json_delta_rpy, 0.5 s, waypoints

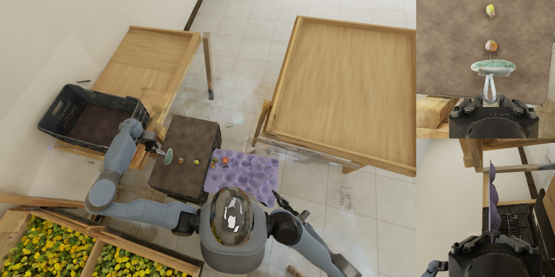R 205 -269 223, 77 63 10, 3 13 -99, 5. L 396 466 471, -2 -5 -100, -99 13 1, 26. Camera -1 -1 1552, 40 12 -91, 5 -99 -11

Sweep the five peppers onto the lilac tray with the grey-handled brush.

{"right": {"position": {"x": 4.0, "y": 0.2, "z": 0.0}, "rotation": {"roll": 0.0, "pitch": -0.1, "yaw": -0.1}, "grip": 0.01}, "left": {"position": {"x": 2.0, "y": 0.1, "z": -10.0}, "rotation": {"roll": 0.0, "pitch": 0.0, "yaw": 0.1}, "grip": 0.00}}
